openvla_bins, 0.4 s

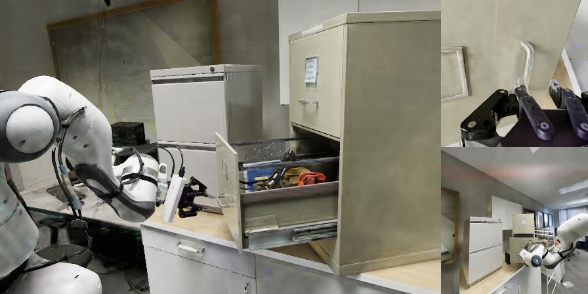R -37 187 994, 85 28 45, -34 94 5, 40. Camera 634, -6 -97 -23

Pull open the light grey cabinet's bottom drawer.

118 125 123 128 128 128 116
